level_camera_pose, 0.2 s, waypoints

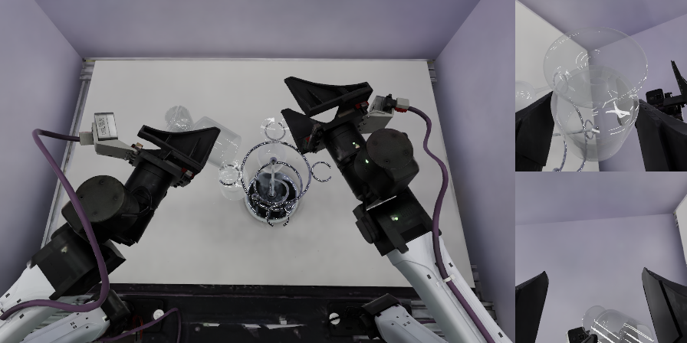R 57 454 297, -41 2 91, 0 100 -2, 86. L -99 471 233, 38 8 92, 46 -88 -12, 68. Camera 850, -1 94 35, 100 1 0
R514613324459502591500600498086 L475618308538508592546412488068

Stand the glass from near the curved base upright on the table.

R513613326463502593501600498086 L477615316545503589532406487050
